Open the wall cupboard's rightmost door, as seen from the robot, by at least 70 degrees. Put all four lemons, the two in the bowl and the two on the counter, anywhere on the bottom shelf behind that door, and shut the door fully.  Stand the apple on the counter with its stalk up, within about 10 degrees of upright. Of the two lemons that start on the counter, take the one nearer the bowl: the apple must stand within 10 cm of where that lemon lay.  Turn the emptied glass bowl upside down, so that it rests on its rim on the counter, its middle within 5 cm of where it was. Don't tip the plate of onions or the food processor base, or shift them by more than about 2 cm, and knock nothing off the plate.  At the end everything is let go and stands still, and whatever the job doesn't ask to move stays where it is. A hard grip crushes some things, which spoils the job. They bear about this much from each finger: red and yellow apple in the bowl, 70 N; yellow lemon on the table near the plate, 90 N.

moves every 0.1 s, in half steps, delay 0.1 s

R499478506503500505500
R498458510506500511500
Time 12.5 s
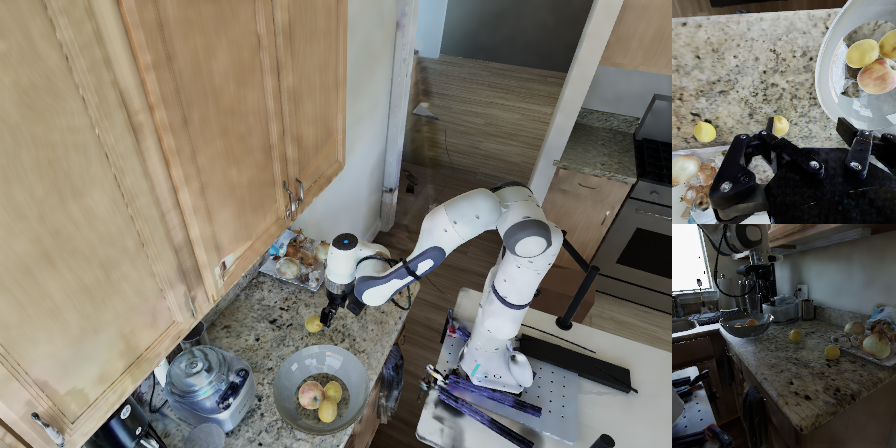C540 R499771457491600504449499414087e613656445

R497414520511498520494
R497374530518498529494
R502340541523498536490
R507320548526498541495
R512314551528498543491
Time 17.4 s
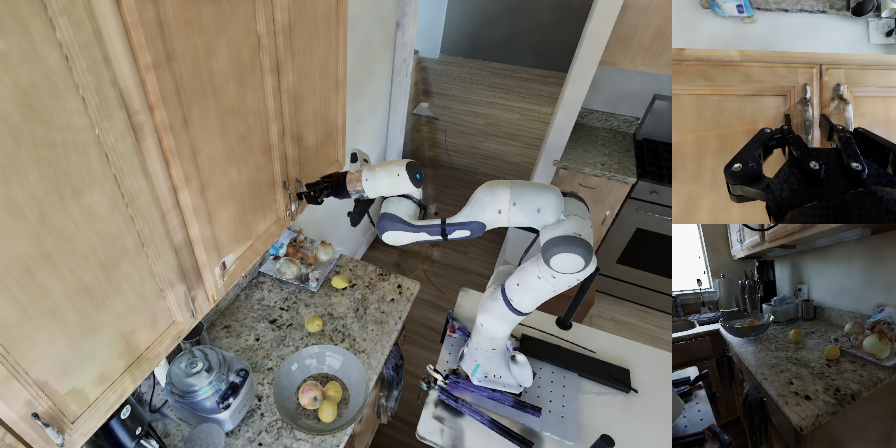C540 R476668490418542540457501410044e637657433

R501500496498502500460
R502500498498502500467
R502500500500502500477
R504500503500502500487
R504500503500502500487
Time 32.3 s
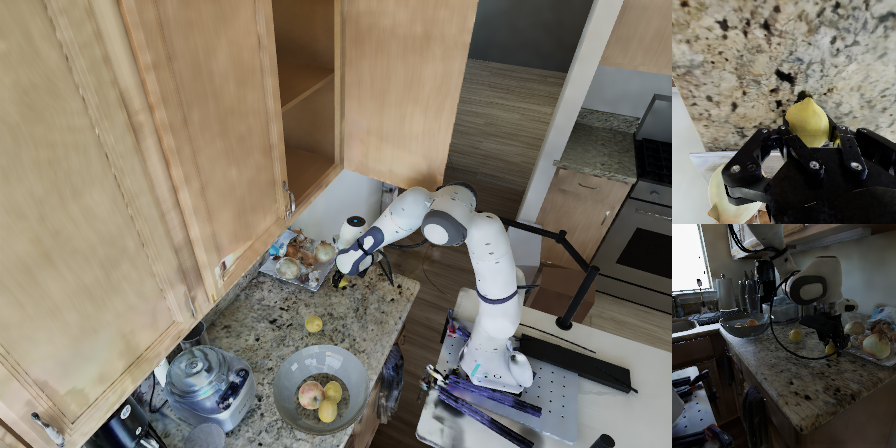C540 R502811534483598508458500409051e582672471

R549320449505506509490
R564314425508506513490
R577316409507508517490
R585320400509508520490
R589324397509510522490
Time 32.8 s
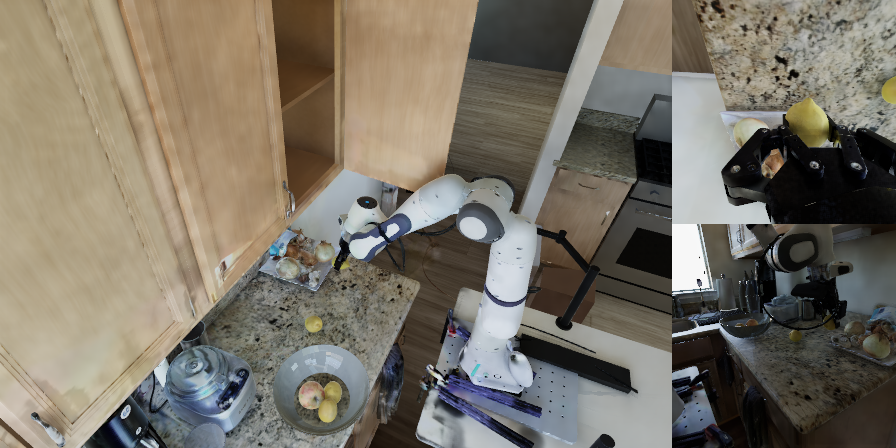C540 R505780530474595515457502410051e602660461

R589328399508510524490
R587330398508510524490
R581328410510508524490
R575328421512510524490
R564324443512510524490
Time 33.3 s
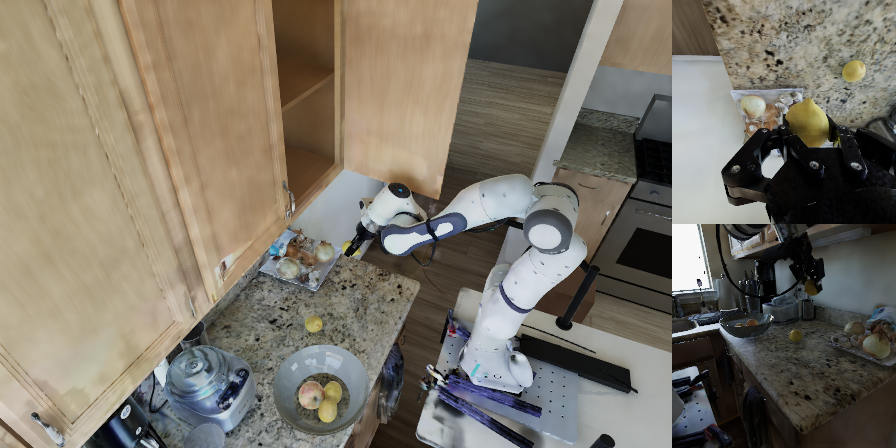C540 R513748515459589522454501411051e636656445

R551324457514512525490
R533324481514512525490e596544432
R519326497514512525490
R497328520513512522490
R479330533511512522490
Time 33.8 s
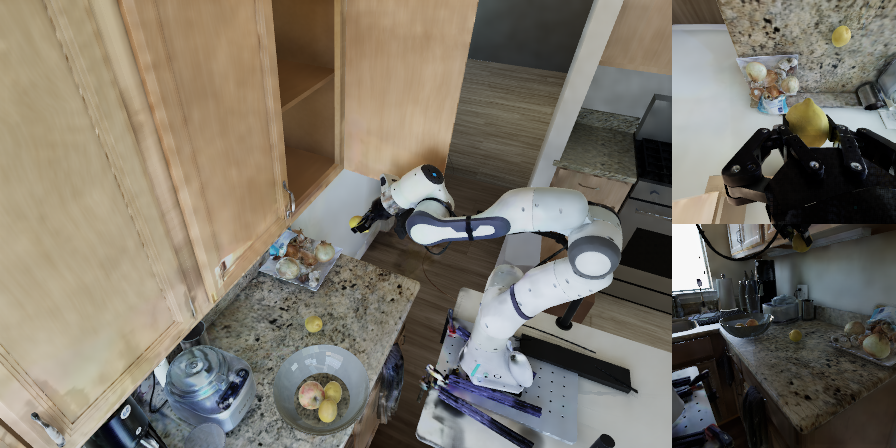C540 R517713510444577532451502413051e656663433

R464332547511512522490
R455336554509512520490
R452346557509512520490
R451356557507512517490
R456388550506512513490
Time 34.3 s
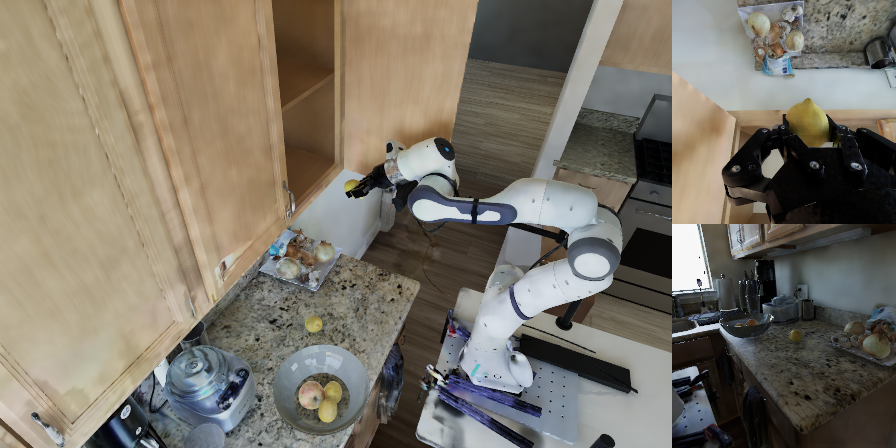C540 R511679517434563541448501415051e654662432

R463412543504510511490
R475448532501508506490
R486472524499508504490
R495486517498508502490
R500492514498506502490
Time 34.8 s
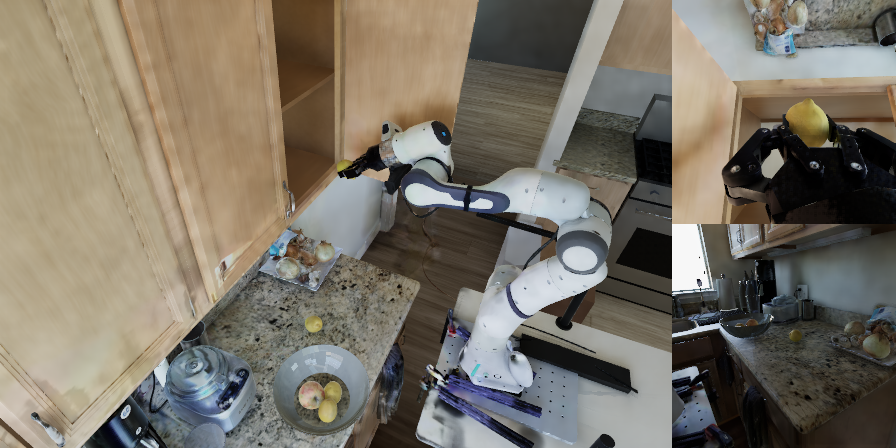C540 R506670520432559543447501415051e649660434

R502492512498506502490
R502492511498506502490
R502492511
R503496509
R503500507
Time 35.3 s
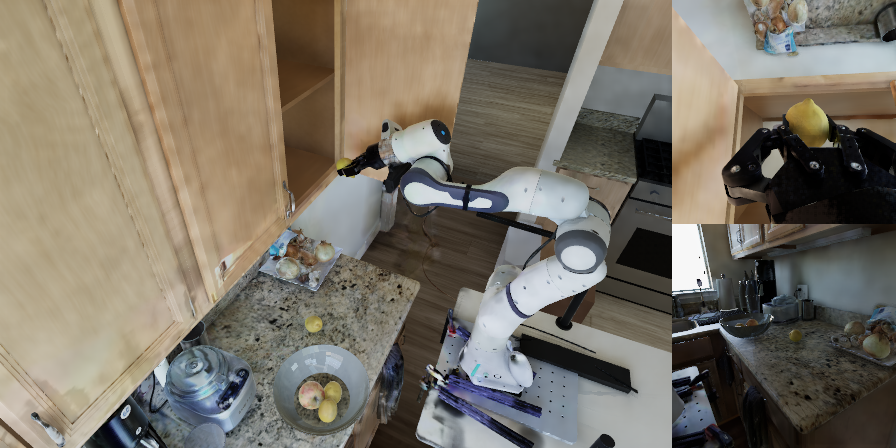C540 R506669521432558544445500416051e649660435

R503502505
hold
hold
hold
R501500496
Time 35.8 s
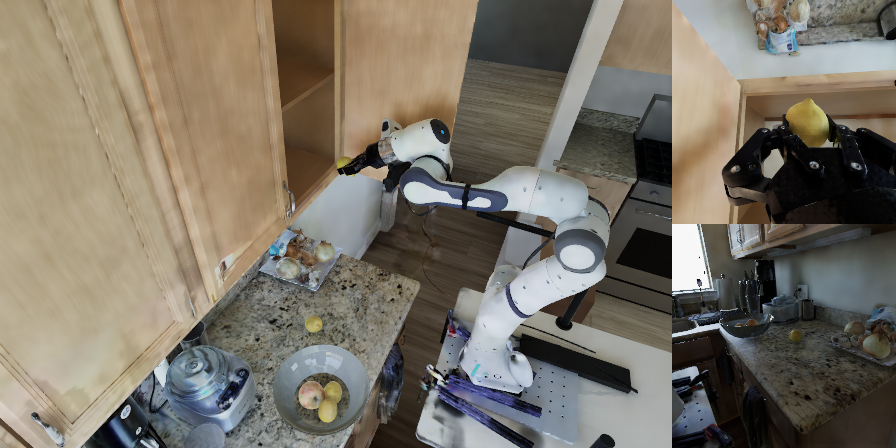C540 R506668523433559545444499417051e648660435

R501500496
R499500496
R499500496
R499500496
R499500496
R499500496
hold
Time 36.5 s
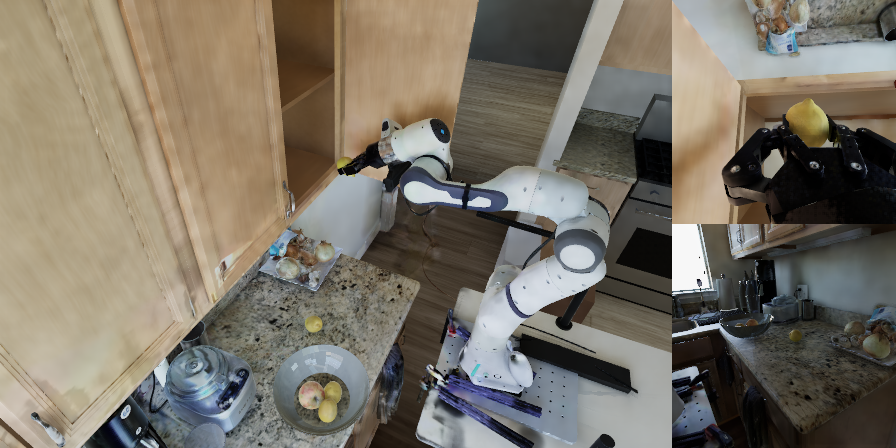C540 R506669522433559545444499417051e648660435

hold
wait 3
R484504514
R466508525
R427516549
R396522571
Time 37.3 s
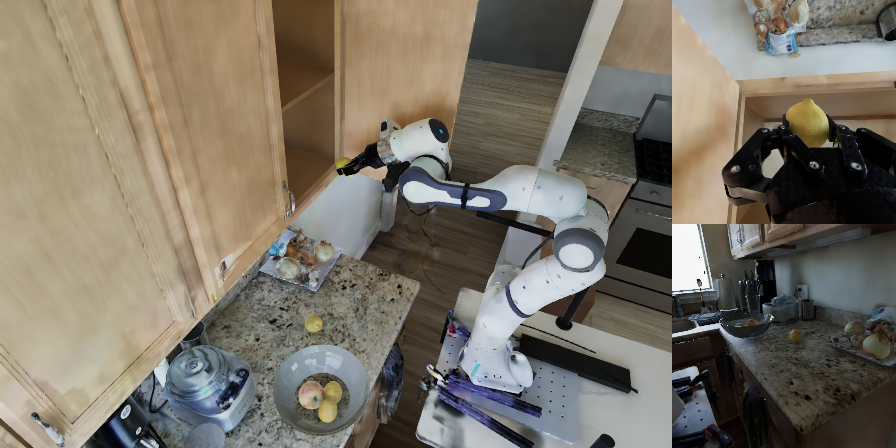C540 R505669523433559544444499417051e646659437

R367526588
R351528598
R344528603
R342524605
R342520603
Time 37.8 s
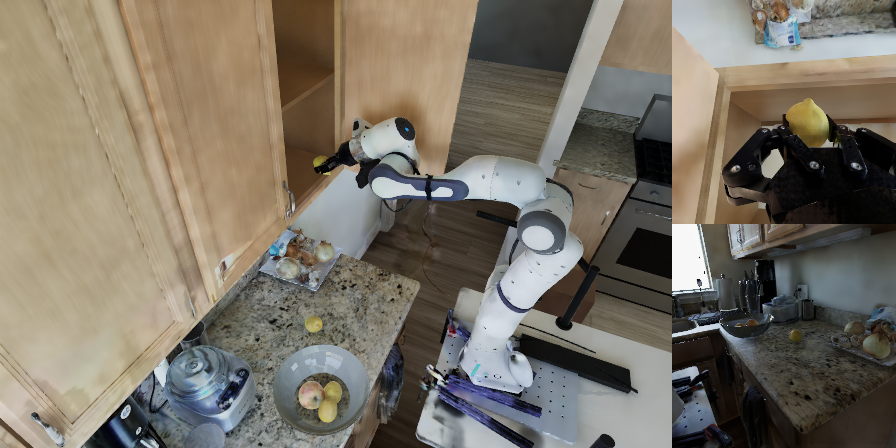C540 R485676537434561545444500417051e627656448

R342516603
R344516601503498505490
R346514601503498507490
R364518590503498507490
R384522579501496506490
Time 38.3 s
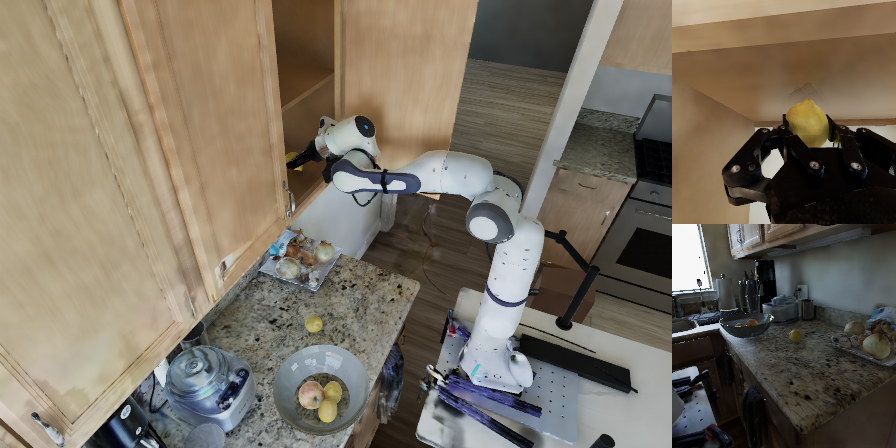C540 R461681552435560546443501418051e602660461

R415522562
R442518548
R468508535
R486508526
R495508521
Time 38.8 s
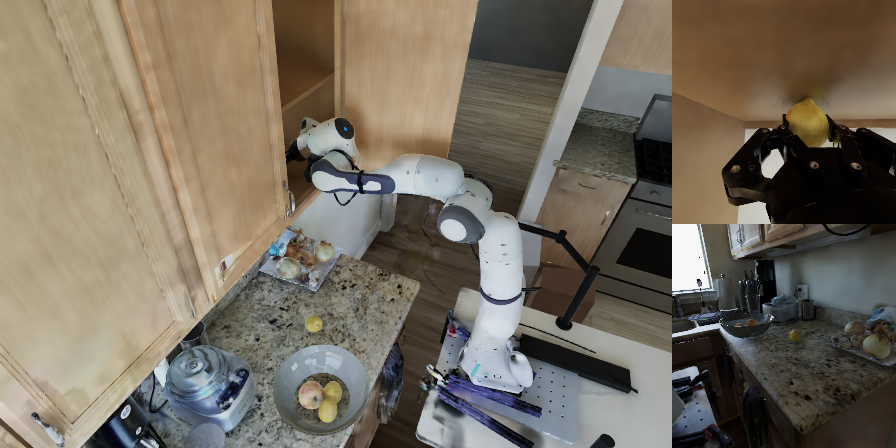C540 R447685559433559546444501417051e588667468

R499506518
R499506516
R499506516
R500506514498500502529
R500506510500500500529
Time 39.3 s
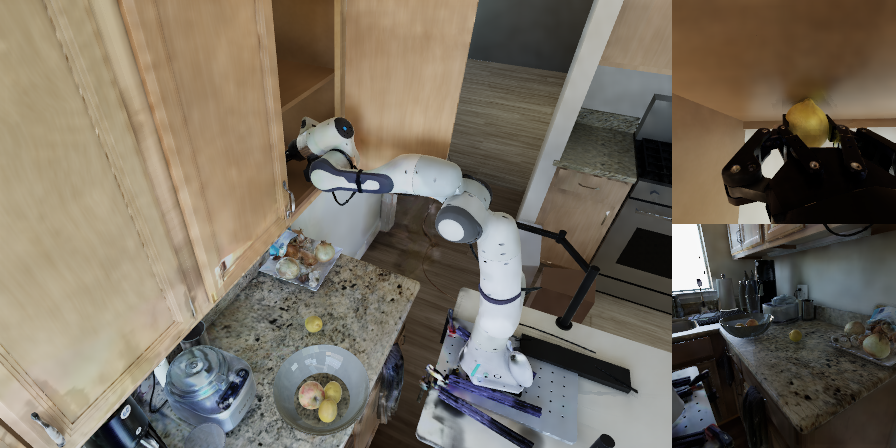C540 R447685561433559545444500417051e587667469

R499506504500500500529
R498502500500500500522
R497498495500500500512
R497494493
R499496496
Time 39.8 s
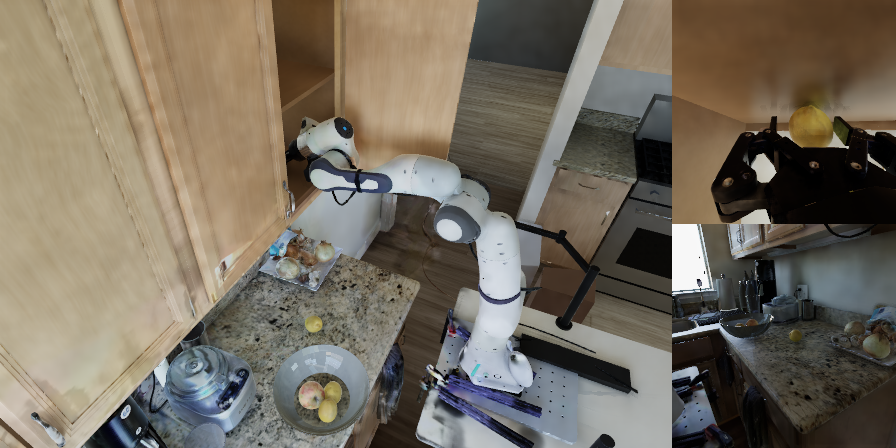C540 R447686562433559545444500417080e587668469

hold
hold
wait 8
R518488489
R534474479
R570460454
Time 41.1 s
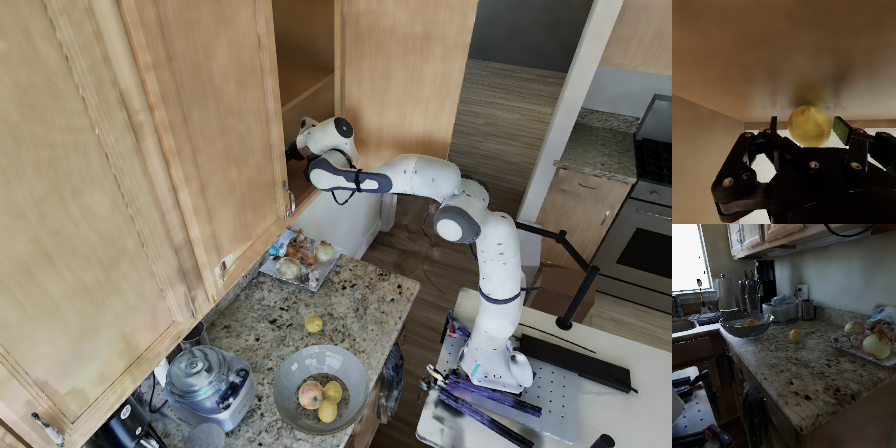C540 R447685562433559545444500417080e588667469

R604454433498500500500
R643468405
R670486385496496499500
R687504370
R695514365
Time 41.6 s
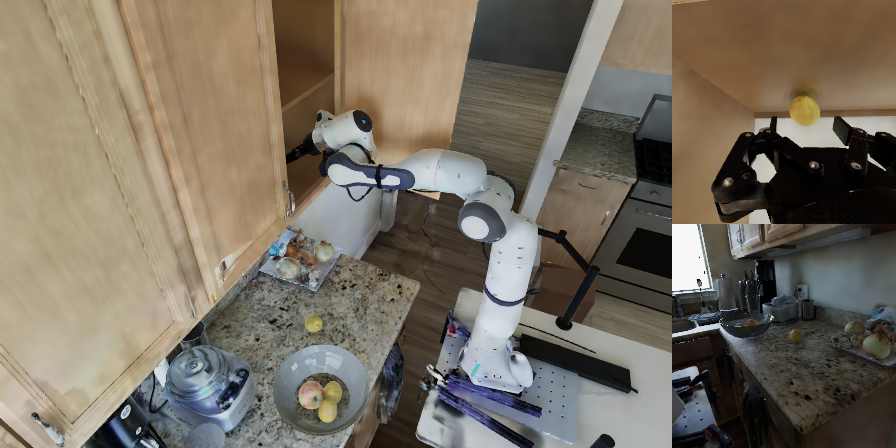C540 R462676553433558545444500417080e603660461

R698520363498496500506
R698522363500496502506
R690536362498494500506
R682548361496494497500
R652588358493492491500
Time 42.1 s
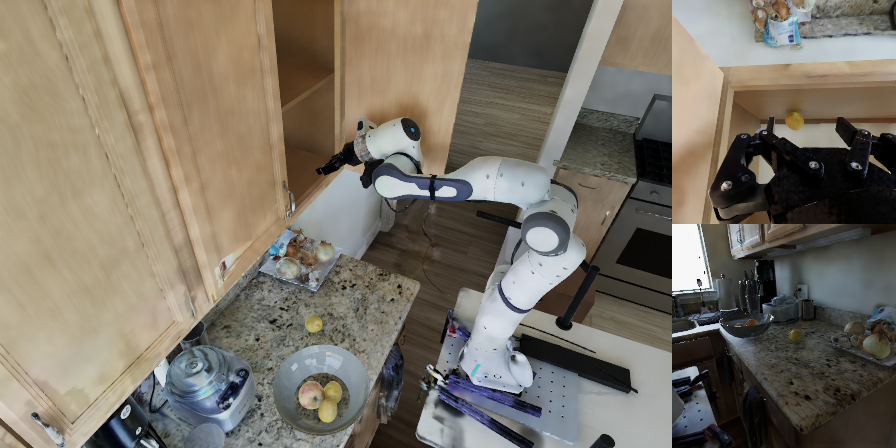C540 R493675532432560543447501416086e634656444

R622620355490490484500
R585650360489488480500
R559666368488488476500
R538672374486488475500
R527674383484490475500
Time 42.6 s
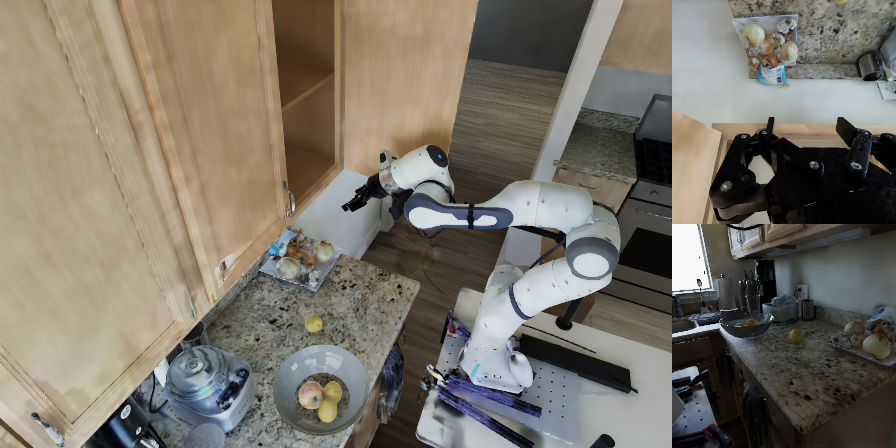C540 R511699506439572534453503412086e654662432

R511674392484490473500
R500674399482490473500
R480676412482490473500
R462678421480492471500
R437678437480492471500
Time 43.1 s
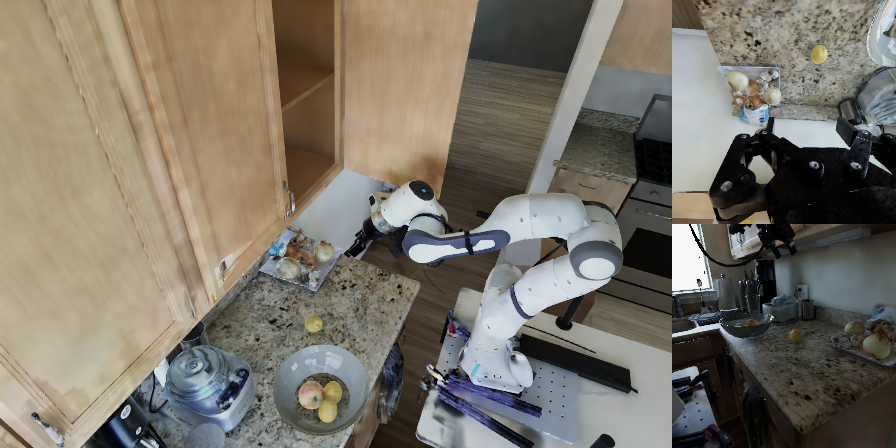C540 R511727490451584526459504409086e652662433

R419678449478494470500
R399676462478496472500
R386672468478496472500
R375672472480496473500
R373674474480498473500
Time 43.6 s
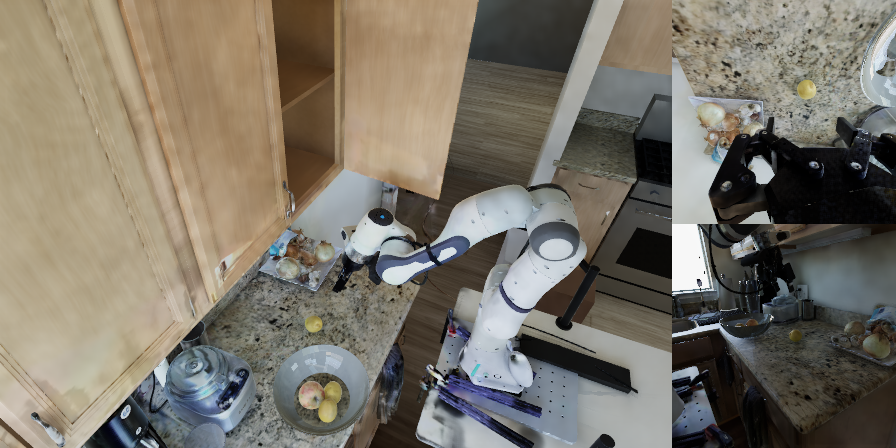C540 R501759482470594515464504407086e627656443

R382668479483498477500
R395664485487500482500
R420634495492500489500
R441604499497500495500
R462560500
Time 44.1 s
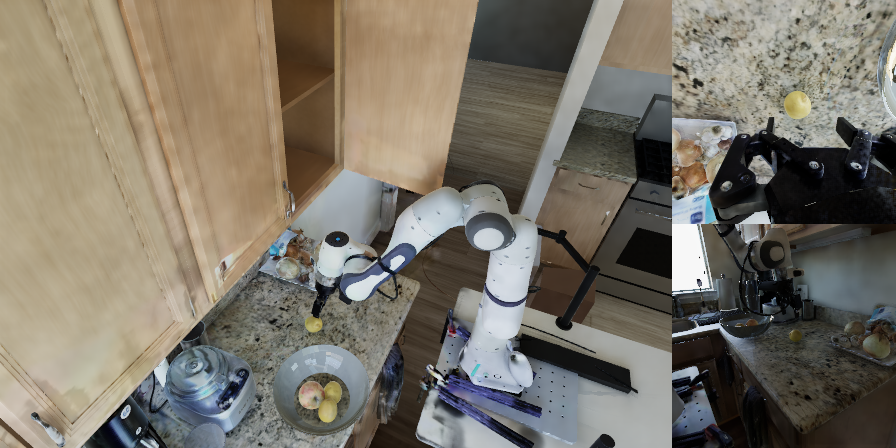C540 R486788479484599506466500406086e595661455

R474526500
R484504499
R488494498
R492494497
R494496497
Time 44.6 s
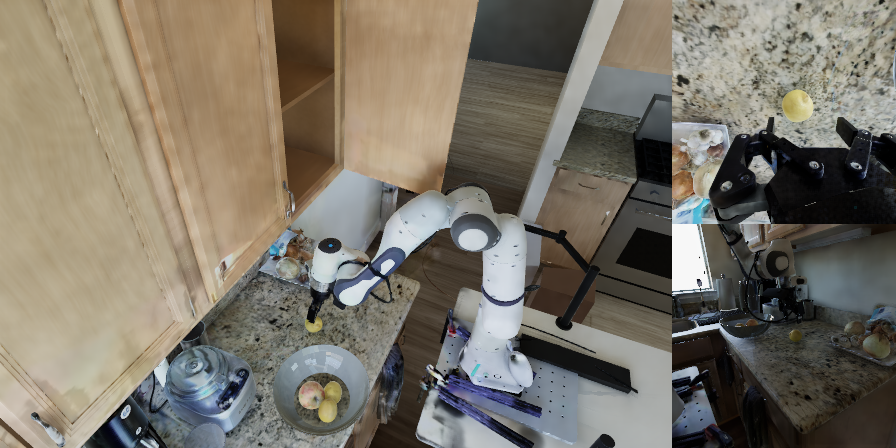C540 R482793479485599505467500406086e588664458

R496498497
hold
hold
R504500503
R504502503
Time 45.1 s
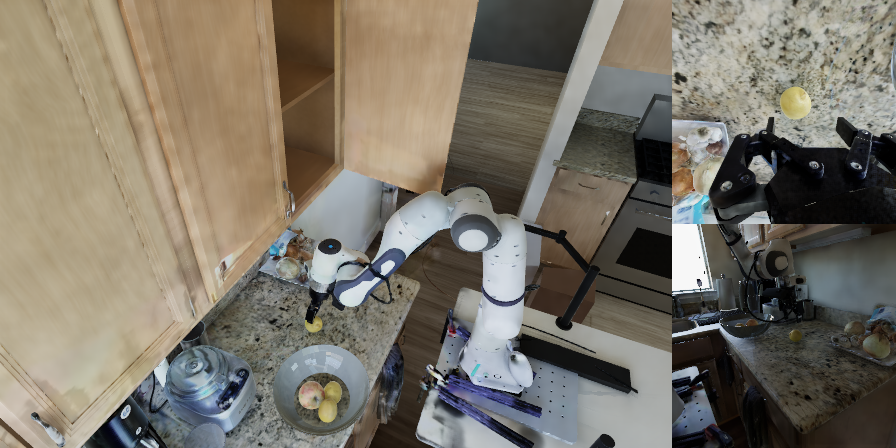C540 R481793478484598506466500406086e588664457

R504502501
R504502499
R504502499
R504502499
hold
hold
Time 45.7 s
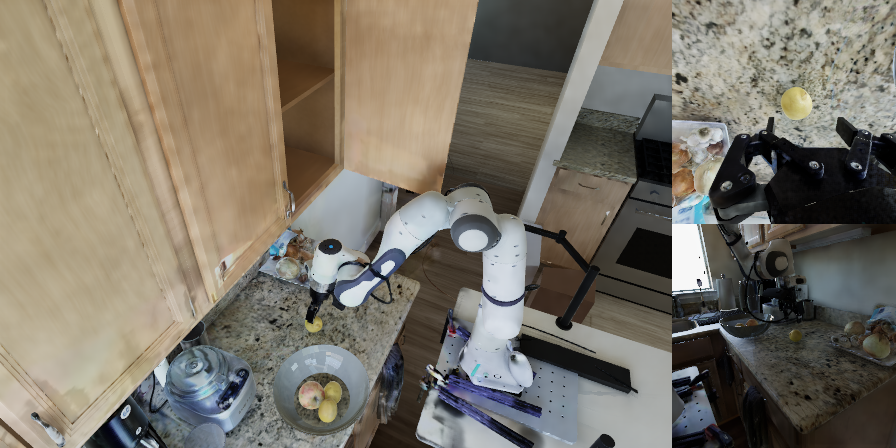C540 R482793479484598506466500406086e588665457

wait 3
R499520504
R497542506
R493572509
R486598510
R480604509
R477604506
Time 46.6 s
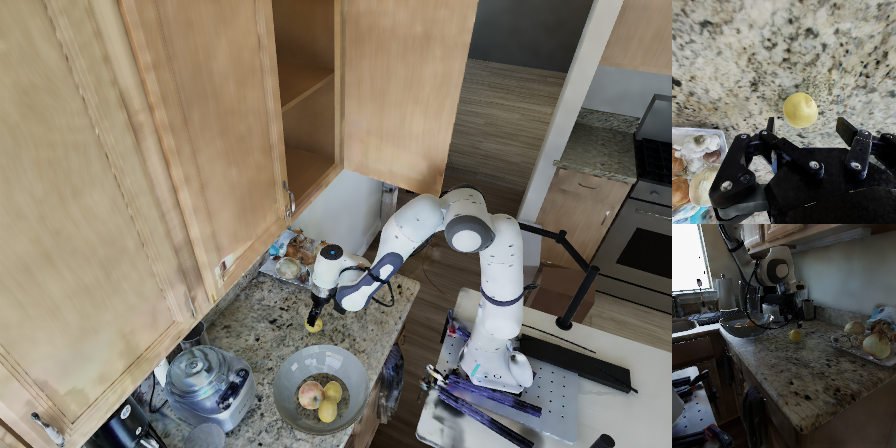C540 R482803480483598506466500406086e584667459

R475582506
R471562506
R471536506
R473520506
R477510506
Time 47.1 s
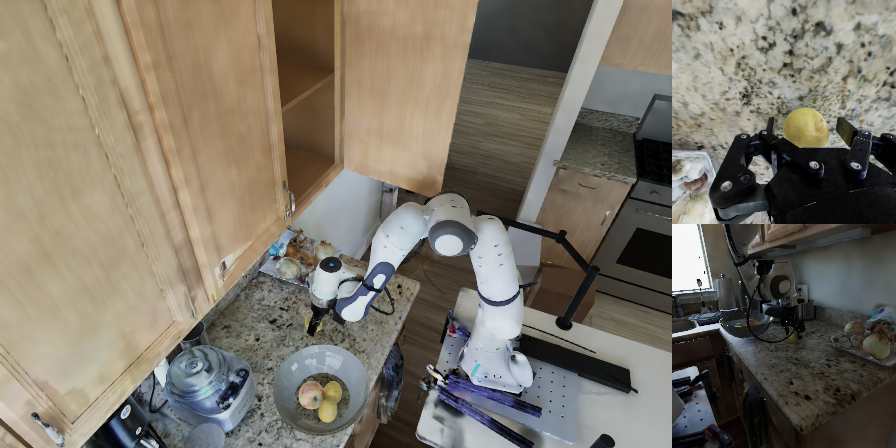C540 R482814480484598506466500406086e576673461

R481506505
R483508505
R483508505
R485508504500502500460
R489508502498502498460
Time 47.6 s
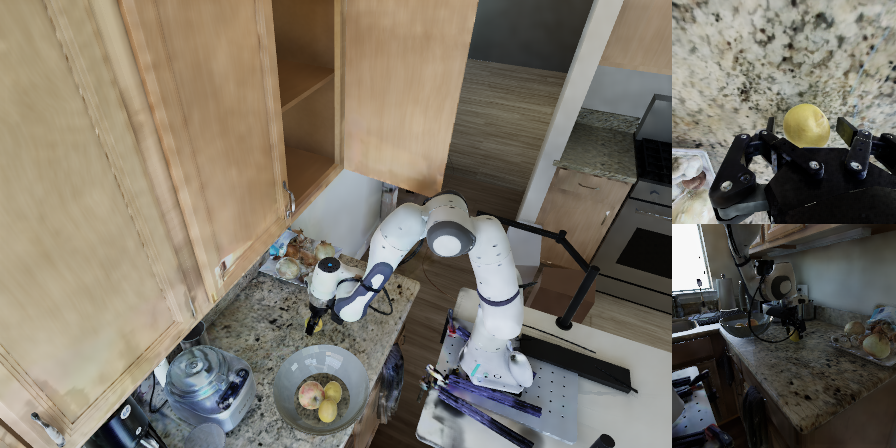C540 R480814480483598506466500406085e575673462

R496506501498500498460
R500502500498500498460
R504500499500500498460
R506498499500500498460
R506498499500500498460
